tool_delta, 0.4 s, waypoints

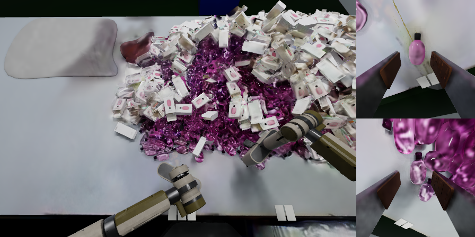R 307 713 157, 0 100 1, 73 0 68, 53. L -3 713 49, 0 100 0, 89 0 -45, 52. Camera 773, -1 90 43, 100 1 0

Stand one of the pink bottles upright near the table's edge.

R500493504500500501528 L500502502500500501498
